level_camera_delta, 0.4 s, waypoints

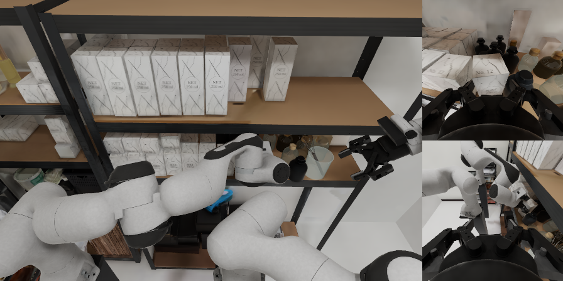R 425 548 502, -77 64 0, 1 1 100, 85. L 176 780 773, -17 57 80, 98 0 21, 85. Camera 869, 0 66 75, 100 0 0

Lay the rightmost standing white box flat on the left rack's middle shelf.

R500500500500500500500 L496498521511485503501
